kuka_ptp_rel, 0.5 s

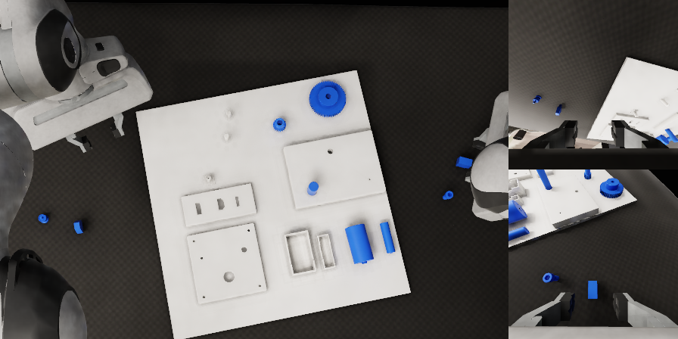R joints -50 36 36 -130 0 159 -49, 527 -324 45, 9 34 -94, 96 -27 0, 44. L joints 9 38 -4 -97 -9 101 30, 550 269 106, -52 -24 -82, 42 -91 0, 39. Camera 276 35 1121, 21 0 -98, 0 -100 0

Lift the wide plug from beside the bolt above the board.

R: PTP_REL {A1 2.77, A2 1.59, A3 -2.75, A4 -0.09, A5 0.25, A6 2.68, A7 1.16}
R: GRIP(43.7)
L: PTP_REL {A1 0.00, A2 0.00, A3 0.00, A4 0.00, A5 0.00, A6 0.00, A7 0.13}
L: GRIP(40.9)
